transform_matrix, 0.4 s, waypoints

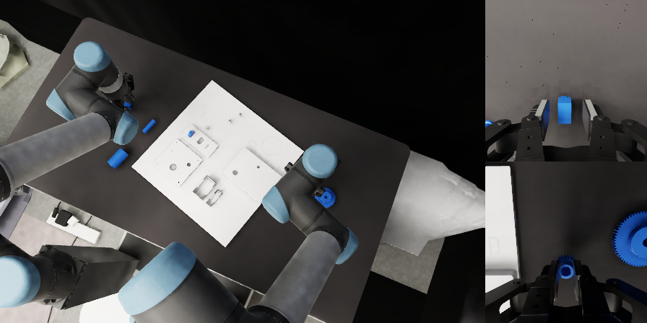R 522 -314 49, 0 0 -100, -30 -95 0, 14. L 558 286 34, 0 0 -100, 100 -1 0, 32. Camera 269 -231 1130, 22 9 -97, 39 -92 0
right matrix: 0.955 -0.297 -0.003 0.522 -0.297 -0.955 0.000 -0.314 -0.003 0.001 -1.000 0.049; gripper: 0.014
left matrix: 0.012 1.000 0.000 0.558 1.000 -0.012 0.000 0.286 0.000 0.000 -1.000 0.034; gripper: 0.032

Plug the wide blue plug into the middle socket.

right matrix: 0.905 -0.425 0.001 0.610 -0.425 -0.905 -0.001 -0.207 0.001 0.001 -1.000 0.062; gripper: 0.000
left matrix: 0.012 1.000 -0.004 0.556 1.000 -0.012 0.000 0.286 0.000 -0.004 -1.000 0.031; gripper: 0.033
